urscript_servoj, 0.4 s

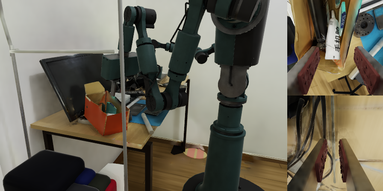R joints 150 -108 64 40 17 -96 -72, 535 -195 27, 4 9 -100, -97 -24 -6, 13. L joints -106 -94 116 -141 1 142 -14, 363 369 164, 26 -6 -96, -20 -98 0, 38. Camera -93 964 381, 48 -83 -30, -87 -50 0
servoj([2.6209, -1.8906, 1.1134, 0.6914, 0.3000, -1.6670, -1.2633]) # right
rq_move(217) # right
servoj([-1.8532, -1.6477, 2.0305, -2.4541, 0.0192, 2.4788, -0.2492]) # left
rq_move(142) # left

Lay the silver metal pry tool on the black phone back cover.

servoj([2.6067, -1.8915, 1.1024, 0.6731, 0.2942, -1.6402, -1.2729]) # right
rq_move(219) # right
rq_move(143) # left
